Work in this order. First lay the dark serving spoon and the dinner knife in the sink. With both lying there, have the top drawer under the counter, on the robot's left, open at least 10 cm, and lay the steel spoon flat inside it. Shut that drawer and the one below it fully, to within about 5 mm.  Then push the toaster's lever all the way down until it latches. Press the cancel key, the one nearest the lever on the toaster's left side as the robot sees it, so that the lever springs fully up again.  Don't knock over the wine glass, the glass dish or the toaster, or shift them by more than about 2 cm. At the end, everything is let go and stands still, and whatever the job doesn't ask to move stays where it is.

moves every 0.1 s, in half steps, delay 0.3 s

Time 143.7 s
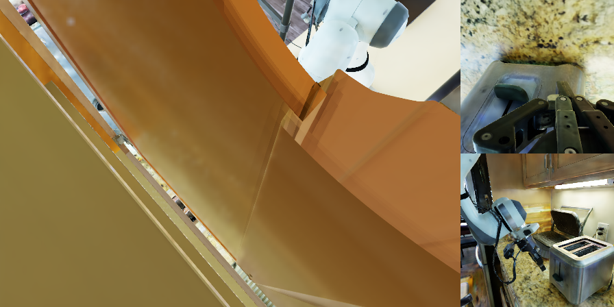C569 R508785325448585496552528419001e570644397

R532506453513522511500
R527506442517528512500
R516504438524532513500
R493498440530536513500
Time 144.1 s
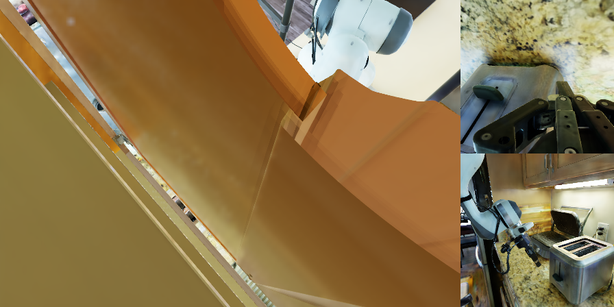C569 R515786317445584503544532416001e571646391

R477496440534536512500
R456496447535534510500
R442498450535532508500
R438502458532528506500
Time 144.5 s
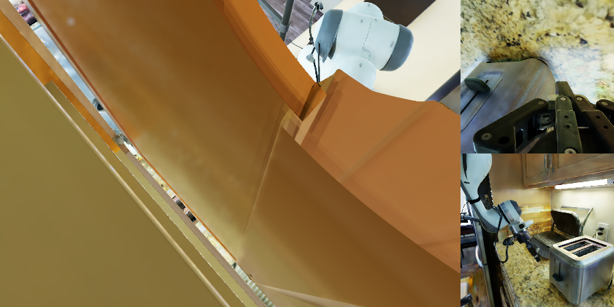C569 R517785307442579518528541413001e571651380

R444504466526522504500
R453504475523516501500
R463502484518512500500
R480496493516510498500
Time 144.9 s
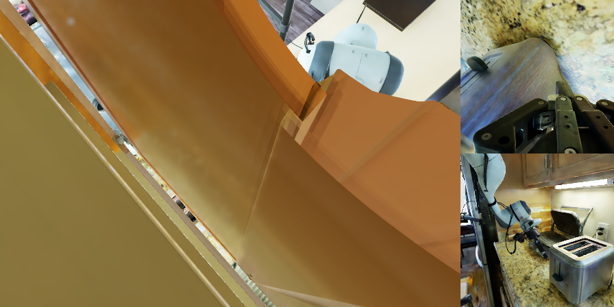C569 R508784300442572537512552416001e568660366

R485494498514508497500
R490494502512506497500
R491494504512504497500
R493494506511504495500
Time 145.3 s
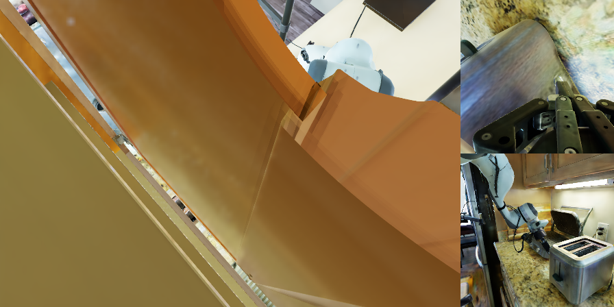C569 R500786296442569543506556418001e565667359

R494494508511504495500
R494492508511504495500
R496492507511504495500
R500492510511504495500
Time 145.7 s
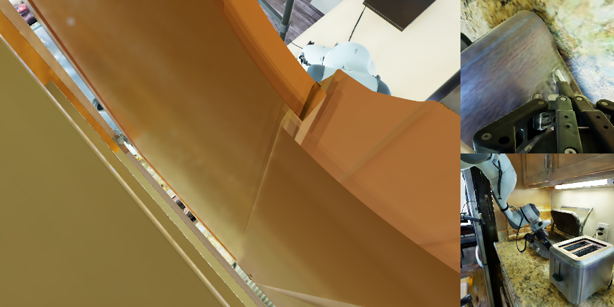C569 R497786294442568544505557418001e564669357

R507492511509504496500
R512492514509504496500
R514492515509504496500
R514492515509504496500
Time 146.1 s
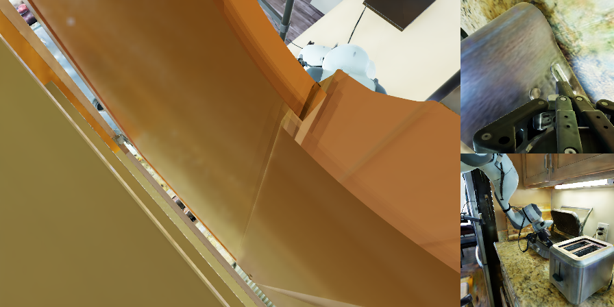C569 R495786293442568545504558418001e563671356

R514492515509502496500
R513492509507502496500
R510494506505500497500
R507494502
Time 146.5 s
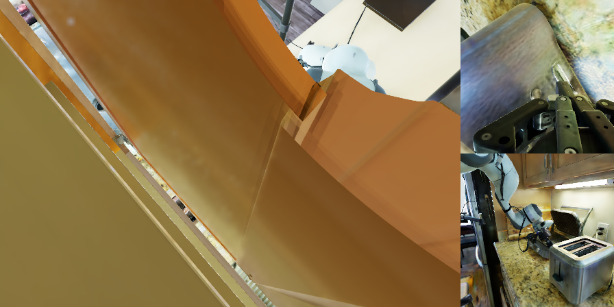C569 R495786294443568547503558419001e563671356

R502496501
hold
hold
hold
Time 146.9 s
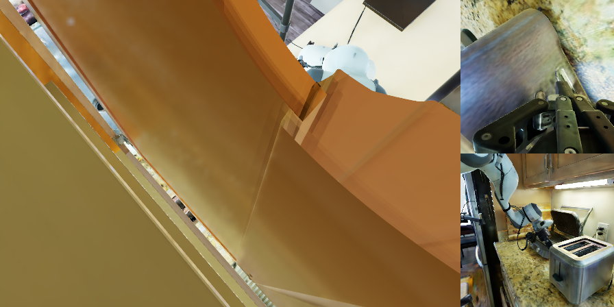C569 R496786295445568549504561421001e563671356

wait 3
R492500508
R483500516
R481500521
R479502524
R481502523
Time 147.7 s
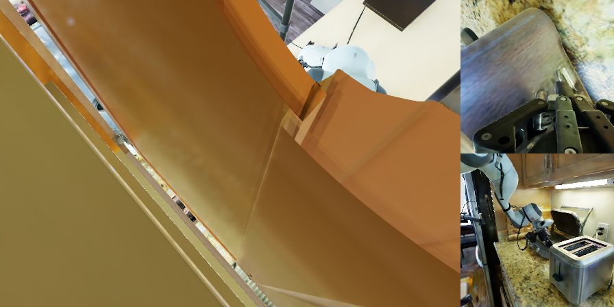C569 R496785295445567549504561421001e564671356

R483504523
R481502523
R481502523
R486502518496494499500
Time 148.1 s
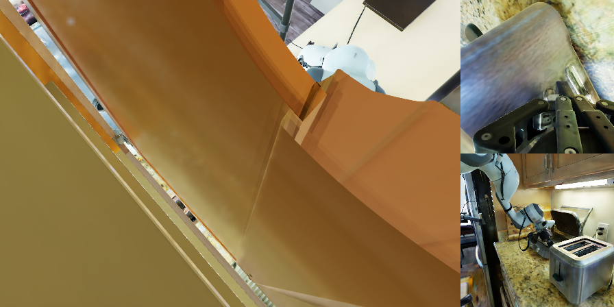C569 R493785298445566551502562422001e563671356

R487500515496494499500
R487500515
R487500515
R487500515
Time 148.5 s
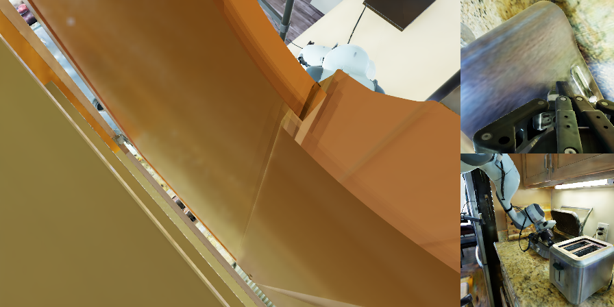C569 R492785299445566551502562422001e563671356

R487500515
R502494508
R513490503
R522486499
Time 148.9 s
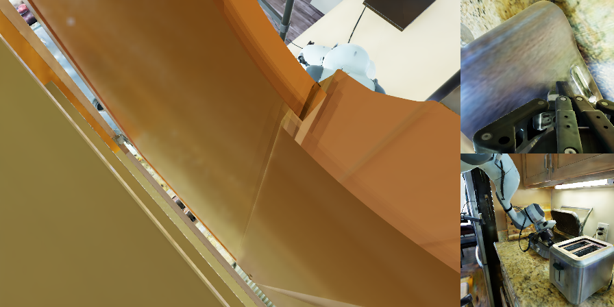C569 R492785299445567550503561421001e563670357

R524486496
R527484491
R528484489
R532484488
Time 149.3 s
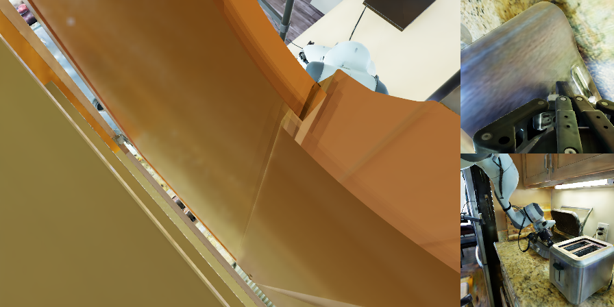C569 R492785299445568548505560420001e563668358

R534486488
R534486488
R535486485
R532488488
